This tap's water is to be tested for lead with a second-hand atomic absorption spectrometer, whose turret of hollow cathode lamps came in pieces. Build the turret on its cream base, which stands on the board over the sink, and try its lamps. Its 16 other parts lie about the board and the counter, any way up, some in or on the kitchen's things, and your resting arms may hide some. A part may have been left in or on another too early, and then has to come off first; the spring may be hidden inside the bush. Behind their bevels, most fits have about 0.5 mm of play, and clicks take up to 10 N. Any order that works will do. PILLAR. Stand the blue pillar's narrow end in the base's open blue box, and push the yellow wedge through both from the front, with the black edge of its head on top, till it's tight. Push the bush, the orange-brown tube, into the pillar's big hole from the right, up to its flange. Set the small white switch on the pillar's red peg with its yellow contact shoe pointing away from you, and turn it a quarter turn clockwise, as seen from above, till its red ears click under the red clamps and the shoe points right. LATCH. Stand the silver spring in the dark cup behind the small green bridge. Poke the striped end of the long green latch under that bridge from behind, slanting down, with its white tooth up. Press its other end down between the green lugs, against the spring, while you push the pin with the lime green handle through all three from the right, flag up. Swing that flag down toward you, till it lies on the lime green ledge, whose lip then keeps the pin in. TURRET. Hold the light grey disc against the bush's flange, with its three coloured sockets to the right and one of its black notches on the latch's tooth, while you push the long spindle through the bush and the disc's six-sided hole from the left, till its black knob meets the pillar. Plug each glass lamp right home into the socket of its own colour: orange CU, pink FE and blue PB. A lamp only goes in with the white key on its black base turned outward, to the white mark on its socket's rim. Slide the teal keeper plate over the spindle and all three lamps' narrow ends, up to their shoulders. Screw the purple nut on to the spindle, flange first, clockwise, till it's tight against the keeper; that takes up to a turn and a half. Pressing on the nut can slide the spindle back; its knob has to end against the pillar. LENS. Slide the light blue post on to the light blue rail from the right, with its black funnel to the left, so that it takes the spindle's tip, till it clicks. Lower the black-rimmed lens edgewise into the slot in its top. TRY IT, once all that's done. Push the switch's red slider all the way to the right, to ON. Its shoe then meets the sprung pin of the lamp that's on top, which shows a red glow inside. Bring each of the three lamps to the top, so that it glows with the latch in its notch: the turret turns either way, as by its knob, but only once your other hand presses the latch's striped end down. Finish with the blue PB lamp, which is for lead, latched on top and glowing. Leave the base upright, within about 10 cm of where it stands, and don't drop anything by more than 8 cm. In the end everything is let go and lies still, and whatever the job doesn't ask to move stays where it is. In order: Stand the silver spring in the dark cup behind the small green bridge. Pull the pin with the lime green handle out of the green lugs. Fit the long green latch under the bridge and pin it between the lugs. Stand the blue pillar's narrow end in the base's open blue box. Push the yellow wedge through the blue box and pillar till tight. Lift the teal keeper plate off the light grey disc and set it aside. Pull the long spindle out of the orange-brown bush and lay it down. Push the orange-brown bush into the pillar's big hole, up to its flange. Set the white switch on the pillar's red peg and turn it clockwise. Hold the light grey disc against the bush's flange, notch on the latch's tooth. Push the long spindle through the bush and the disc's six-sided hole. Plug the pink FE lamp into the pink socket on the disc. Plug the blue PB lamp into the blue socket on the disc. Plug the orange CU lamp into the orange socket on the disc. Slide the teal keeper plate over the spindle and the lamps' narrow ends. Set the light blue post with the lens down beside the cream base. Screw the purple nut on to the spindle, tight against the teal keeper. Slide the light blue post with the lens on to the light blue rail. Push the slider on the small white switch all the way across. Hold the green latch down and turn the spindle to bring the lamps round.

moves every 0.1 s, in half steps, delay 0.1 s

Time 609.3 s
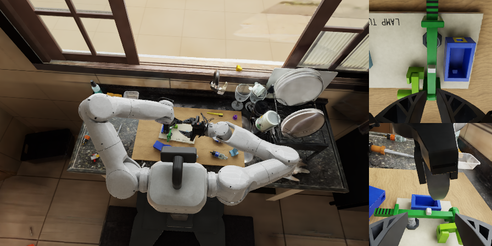C562 R495771388413539530526484595048e610721322 L481777397506596527401501516020e419666353

R492498474496504498522
R492500473496506500513
R492502469496506500500
R494504466494504498500
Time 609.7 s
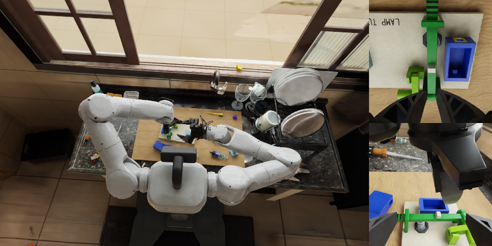C562 R493769384414540532529486595070e611721320 L481777397506596527401501516020e419666353

R492502469494504498500
R492504471496506498500
R492504471496506498500
R494508470494504498518 L488496501
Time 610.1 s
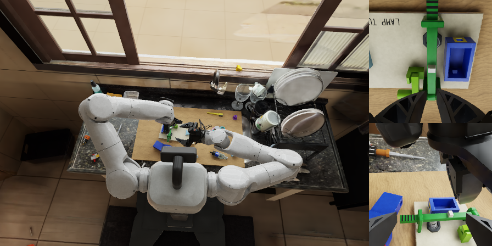C562 R492769378416542534533488594070e612720318 L481777397506596527401501516020e418666353

R494512470494504498518 L478492502
R494516470494506498510 L472490504
R492516471494506498500 L472488502
R492516471494504498500 L472488502
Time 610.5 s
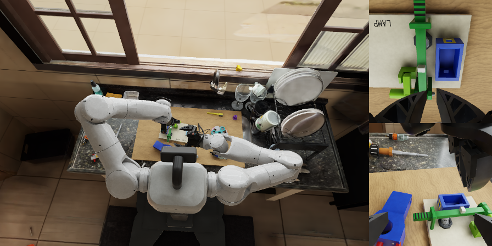C562 R490771373418544536536491593087e612721317 L477776396505596527401501516020e415665351

R492514469494504498500 L472488504
R492514469496506498500 L472488504
R492514471496504498500 L474490504
R492518473494504498500 L474490504
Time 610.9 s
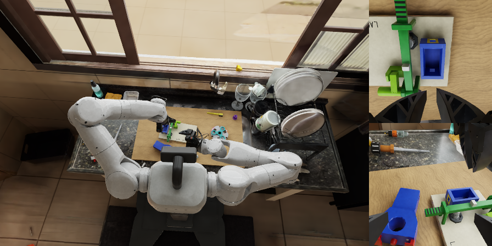C562 R489773367420546538539493592088e612722316 L471774397505596527401501516020e410665348

R492522476494504498500 L472488502
R492524474494504500500 L472488502
R492524476496506500500 L472488504
R492526474496506498500 L472488504e469510480
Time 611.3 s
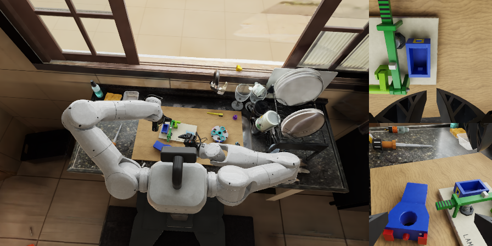C562 R488777363421547540543496590088e612724317 L466772397505596527401501516020e405664344

R492524474494504498500 L472488504e469510480
R492524474494504498500 L474488502
R494522478496504498500 L474490502
R493520482 L476490504
